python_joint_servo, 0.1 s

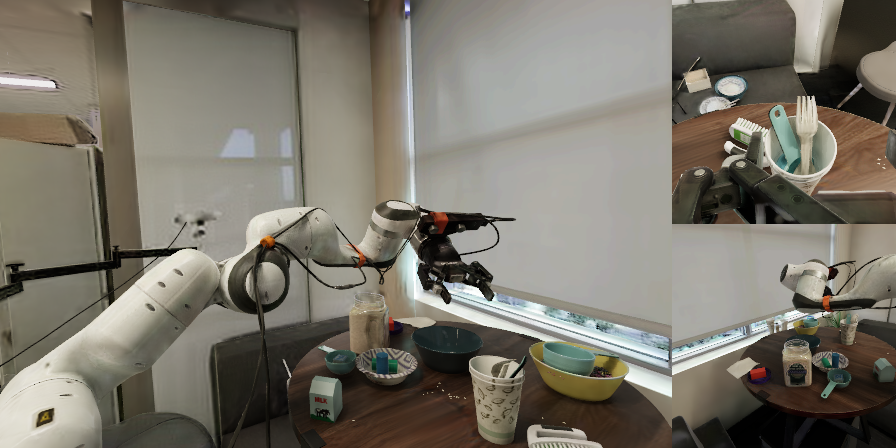R joints 16 51 -14 -39 -49 68 -80, 681 -122 226, -26 -84 -48, -96 28 3, 88. Camera 167 -568 416, 45 89 -5, 89 -45 -4
arm.servo_j([0.276, 0.885, -0.243, -0.676, -0.860, 1.190, -1.402])
arm.gripper.move(0.088)

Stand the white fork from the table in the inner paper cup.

arm.servo_j([0.271, 0.875, -0.239, -0.693, -0.852, 1.196, -1.395])
